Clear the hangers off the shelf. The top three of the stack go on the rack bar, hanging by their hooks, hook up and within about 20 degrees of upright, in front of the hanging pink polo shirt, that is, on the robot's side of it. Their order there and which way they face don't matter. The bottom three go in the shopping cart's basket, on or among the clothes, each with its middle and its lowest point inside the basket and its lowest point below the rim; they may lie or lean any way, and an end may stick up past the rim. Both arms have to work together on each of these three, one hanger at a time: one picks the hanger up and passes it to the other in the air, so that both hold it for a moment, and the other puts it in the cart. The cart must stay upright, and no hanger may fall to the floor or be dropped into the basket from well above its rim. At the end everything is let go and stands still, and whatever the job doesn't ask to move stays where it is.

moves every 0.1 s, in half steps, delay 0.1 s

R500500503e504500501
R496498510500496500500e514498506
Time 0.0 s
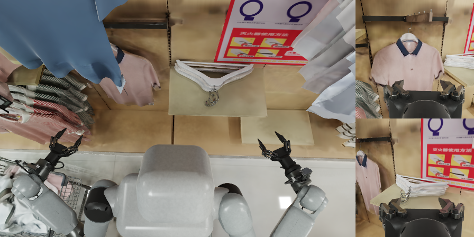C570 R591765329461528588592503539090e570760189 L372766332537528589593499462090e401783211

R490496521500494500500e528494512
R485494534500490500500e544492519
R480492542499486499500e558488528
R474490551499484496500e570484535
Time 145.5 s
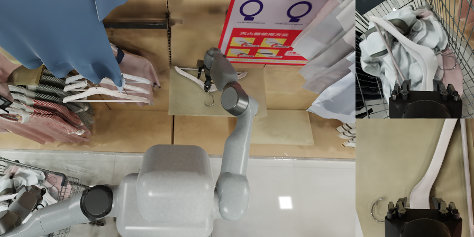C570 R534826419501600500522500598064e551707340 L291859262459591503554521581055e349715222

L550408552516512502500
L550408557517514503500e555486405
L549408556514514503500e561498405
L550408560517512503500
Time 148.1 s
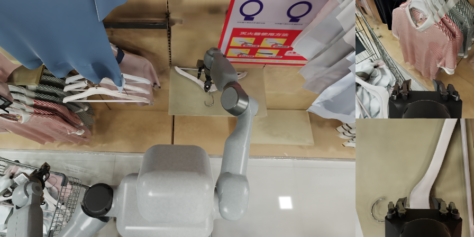C570 R534826419501600500522500598064e551707340 L322801299462575554576492564055e380712183

L532546561534508489500e510584496
L549550576538514488500e511596503
L570552589543518486500e511608511
L593550599545524486500e514616520
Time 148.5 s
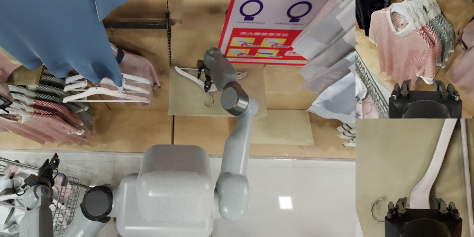C570 R534826419501600500522500598064e551707340 L332810316475559577581470550055e382730184

L624544611548530486500e514620534
L654534618548538486500e515622547
L685520616548546489500e516622560
L711504610550550494500e516616571
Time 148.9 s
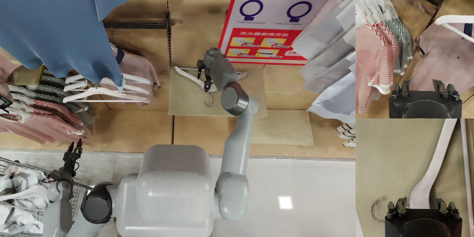C570 R534826419501600500522500598064e551707340 L364814340505527596587452510055e385754193

L735492595550556496500e516610582
L751480574550562499500e514600592
L753472547549564502500e514590598
L747470519547566505500e513576599
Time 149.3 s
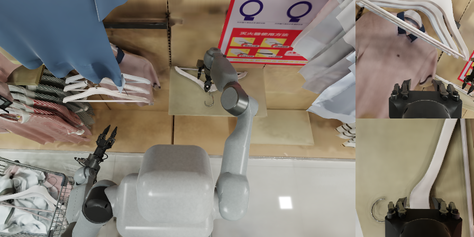C570 R534826419501600500522500598064e551707340 L423808355553488584576462447055e388777213

L732474492545564509500e513564599
L705482470542560512500e511552595
L677492456537556512500e510540588
L642500451532550510500e509530578
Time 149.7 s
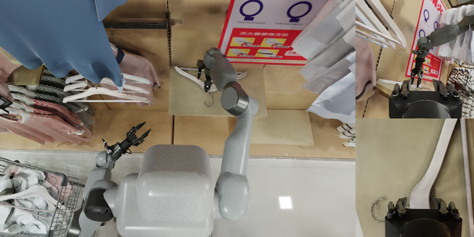C570 R534826419501600500522500598064e551707340 L460804350582475552550487414055e390786229

L607506455527540510500e508522565
L573510466518530510500e506514547
L541508476510518504500e504508527
L516504490504506501500e501502510
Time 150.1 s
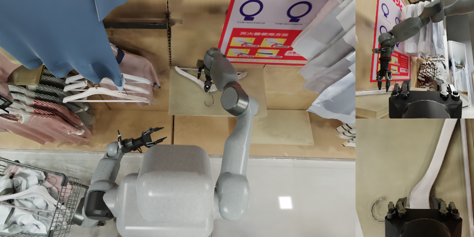C570 R534826419501600500522500598064e551707340 L476805342592474528530503405055e391790239

L504506496
L501504499
hold
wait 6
R500500500500500500460
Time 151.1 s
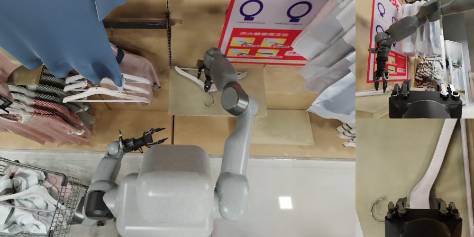C570 R534826419501600500522500598064e551707340 L477806342593474527529503404055e391790240

R500500500500500500460
R500500500500500500460
R500500500500500500460
R500500500500500500460
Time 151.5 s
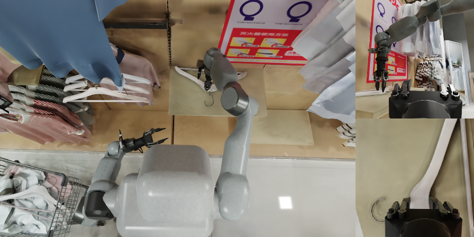C570 R534826419501600500522500598046e551707340 L477806342593474527529503404055e391790240

R500500500500500500460
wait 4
R501480496
R500460492
R500436480499502504490
